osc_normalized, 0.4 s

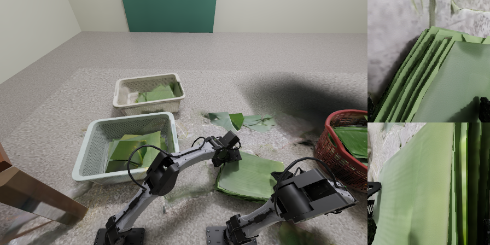R 195 -473 101, 76 35 -55, -29 -58 -76, 94. L 324 -279 67, 23 -46 -86, 2 -88 48, 94. Camera -120 -42 820, 69 0 -72, -1 -100 -1

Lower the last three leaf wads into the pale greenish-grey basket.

[0.119, 0.197, 0.322, 0.021, -0.073, -0.012, -1.00, 0.036, 0.125, 0.359, -0.035, -0.009, 0.041, -0.99]
